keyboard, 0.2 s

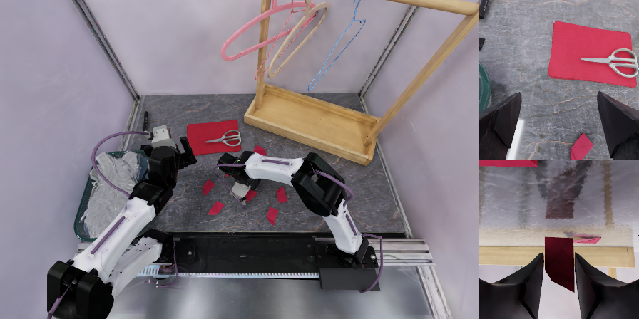R 57 815 429, 27 86 43, -86 1 51, 33. L -236 675 418, -12 36 93, 97 -14 18, 84. Camera 857, -2 87 49, 100 3 0

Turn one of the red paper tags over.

R> x6
